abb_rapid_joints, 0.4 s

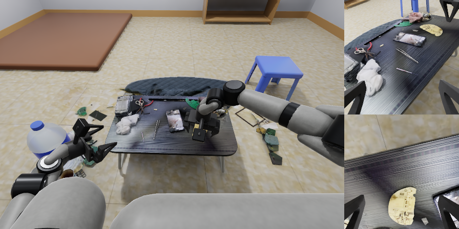R joints -38 27 -49 -85 -51 -34 -78, 498 -54 103, 0 1 -100, 26 96 1, 89. L joints 39 45 34 -121 27 -3 -55, 438 296 160, 69 -66 -30, -72 -68 -15, 89. Torso joints 200. Base. Camera 61 59 656, 70 0 -71, 0 -100 0
T_ROB_R: MoveAbsJ [-37.7,26.7,-49.5,-85.4,-50.7,-34.4,-78.0], vmax, fine, tool0;
T_ROB_R: g_MoveTo 89.3;
T_ROB_L: MoveAbsJ [39.5,44.6,33.9,-120.9,27.5,-3.3,-55.4], vmax, fine, tool0;
T_ROB_L: g_MoveTo 88.9;
Set_torso [200.0];
Set_base [0.0,0.0,0.0];

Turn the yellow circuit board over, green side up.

Set_base [18.7,-5.2,0.0];
